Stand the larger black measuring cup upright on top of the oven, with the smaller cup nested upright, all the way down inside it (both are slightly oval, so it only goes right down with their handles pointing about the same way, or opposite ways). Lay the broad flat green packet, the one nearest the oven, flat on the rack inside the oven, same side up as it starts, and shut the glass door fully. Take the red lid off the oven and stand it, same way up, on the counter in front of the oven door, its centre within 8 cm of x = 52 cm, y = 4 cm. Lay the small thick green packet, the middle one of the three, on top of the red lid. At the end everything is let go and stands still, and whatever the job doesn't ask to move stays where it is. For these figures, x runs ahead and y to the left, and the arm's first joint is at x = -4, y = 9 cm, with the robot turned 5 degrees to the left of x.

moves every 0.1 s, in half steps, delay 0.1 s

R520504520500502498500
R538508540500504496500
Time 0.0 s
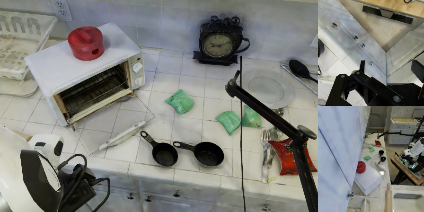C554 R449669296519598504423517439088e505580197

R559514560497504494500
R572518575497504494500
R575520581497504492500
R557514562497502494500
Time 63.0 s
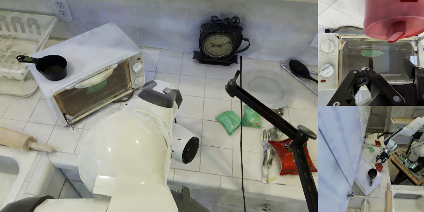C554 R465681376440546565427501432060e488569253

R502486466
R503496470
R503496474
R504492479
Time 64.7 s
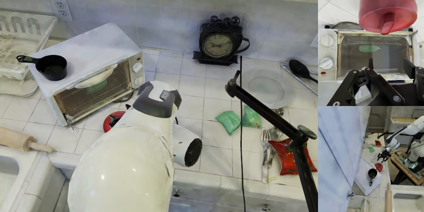C554 R466677371440547565426499432060e488568245

R498502504
R498500504
R498498504
R498498504
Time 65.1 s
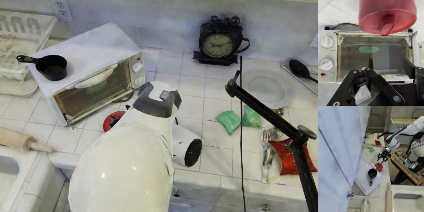C554 R466677371440547565426499432060e488568245

R498498504
hold
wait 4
R509502505498494496500
R517504510493488491500
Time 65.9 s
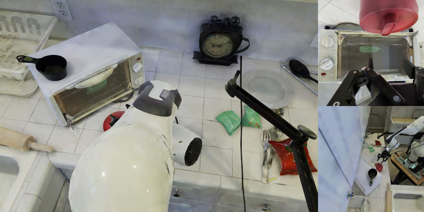C554 R466677371440547564427499432060e488568246

R534508521486476485500
R552512531482470482500
R562514538478466478506
R567518541477464476506
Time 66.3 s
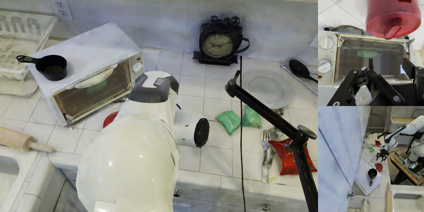C554 R470678373437556554436502423061e489568249

R567520541477462476507
R565522541477462474500
R567522541479462474505
R569520541481462472500
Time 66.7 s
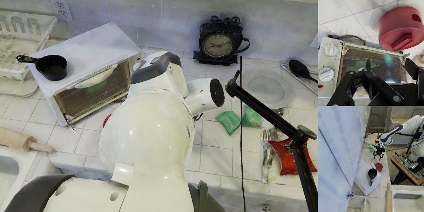C554 R479680378438570535453503412069e491570259

R573518541483462472505
R577518540485460471500
R583516540487460471505
R586516537487460469500
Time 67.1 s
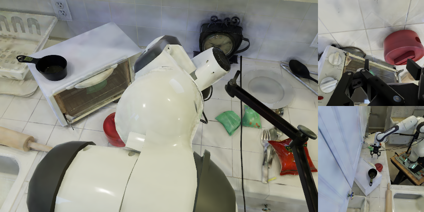C554 R490683382445582517473503404074e493574270

R592516537489460469514
R596514534493458469511
R598514532495458470510
R601514528497458472500
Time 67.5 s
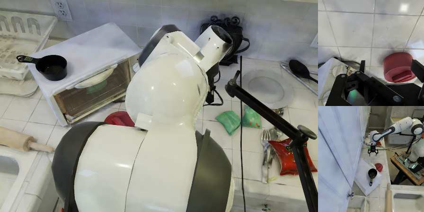C554 R503687387459591504493501400088e495579279

R581508522498466480500
R582508517500468482500
R586506515500468482500
R588504511500468482500
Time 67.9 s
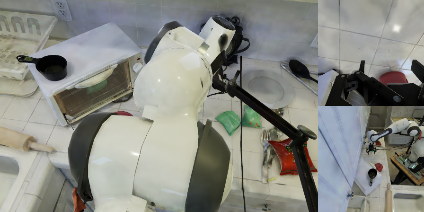C554 R514689390469595498508501400088e496583285

R591504506500470484500
R595504504502470484500
R599506502503470486500
R577502502501478490500
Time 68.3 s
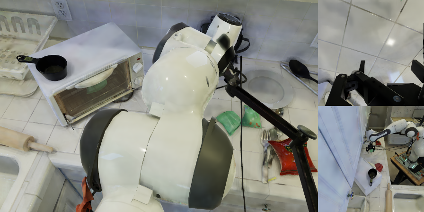C554 R527691391479598496522500402088e498586289

R577502502501480492500
R582502499503482492500
R592504496503480492500
R576502496503484494500
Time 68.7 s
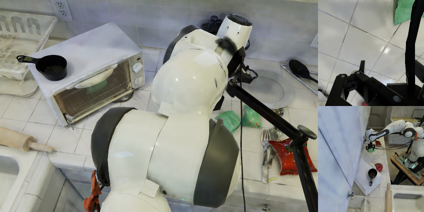C554 R541693390485599495532500405088e502589291

R578502496502486496500
R582502493502488498500
R588502491502488498500
R574500492500490498500
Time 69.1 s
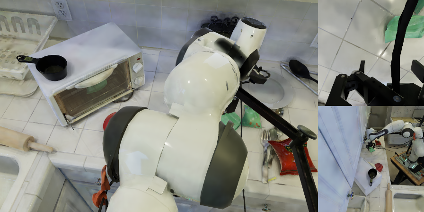C554 R552694388488599495537500407088e505591292

R565500491500490500500
R553498492498492500500
R547496491498492502500
R541494490498492502500
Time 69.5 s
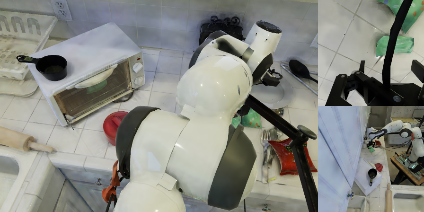C554 R562696387488599495540500408088e509593293

R535492490498494502500
R527492493498494502500
R521492494e524508497
R520492496e524508496
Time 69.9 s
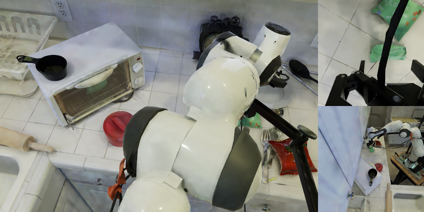C554 R568696386488599495541500409088e511595293

R518492496
R518490496
R512490497
R506490499
